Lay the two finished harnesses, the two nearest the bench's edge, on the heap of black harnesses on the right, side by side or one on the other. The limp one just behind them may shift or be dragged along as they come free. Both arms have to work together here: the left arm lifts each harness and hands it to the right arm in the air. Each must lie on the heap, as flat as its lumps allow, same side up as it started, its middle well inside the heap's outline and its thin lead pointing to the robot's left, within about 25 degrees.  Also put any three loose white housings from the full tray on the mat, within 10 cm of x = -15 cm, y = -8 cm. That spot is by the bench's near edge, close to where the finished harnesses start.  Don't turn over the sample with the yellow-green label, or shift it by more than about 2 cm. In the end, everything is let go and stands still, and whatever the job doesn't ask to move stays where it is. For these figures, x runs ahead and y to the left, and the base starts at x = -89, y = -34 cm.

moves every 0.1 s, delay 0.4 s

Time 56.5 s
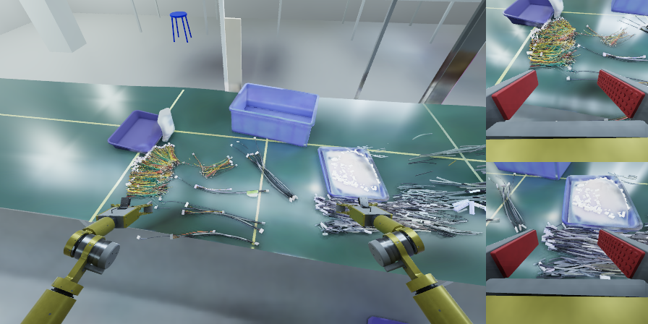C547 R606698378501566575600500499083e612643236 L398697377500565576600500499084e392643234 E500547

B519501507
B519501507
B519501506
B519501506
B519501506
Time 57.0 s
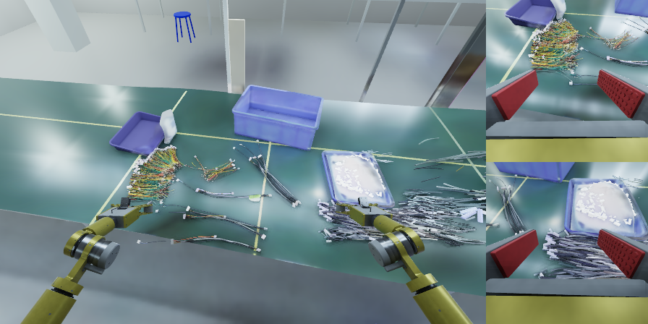C547 R603701377500566575600500501083e611646235 L396700375500565576600500500084e391646231 E500547

B519502506
B519502506
B519502506
B519501507
B519501507
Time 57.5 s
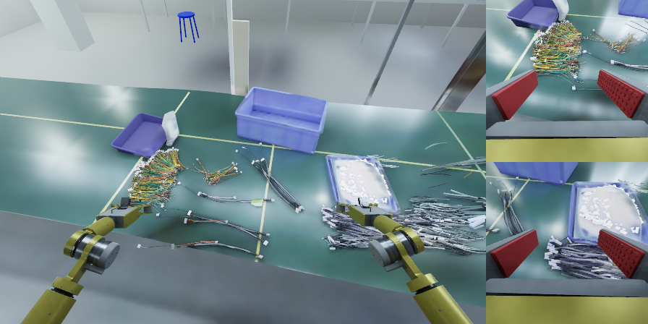C546 R605700383502566575600500498083e610646240 L397699384501565576600500498084e390646241 E500547

B519501507
B519501506
B519501506
B519501506
B519501506
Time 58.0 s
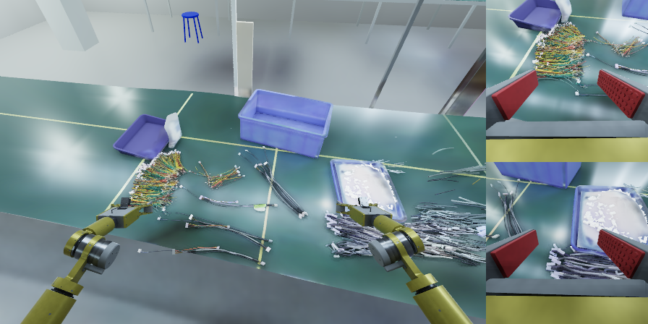C547 R603697381501566575600500499083e609642238 L395696381501565576600500499084e389643238 E500547

B519501506
B519501506
B519501506
B519501507
B519501507
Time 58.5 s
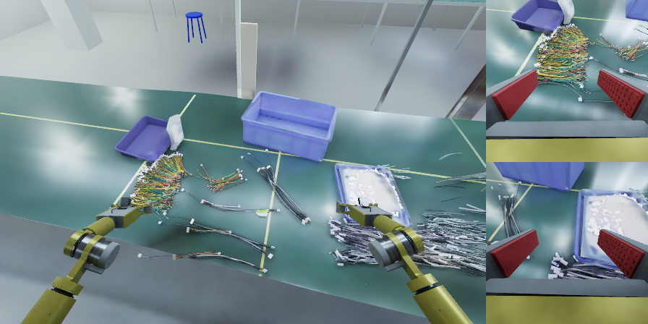C547 R606701377502566575600500498083e610646235 L399699380502565576600500497084e390646237 E500547

B519502506
B519502506
B519502506
B519501506
B519501506
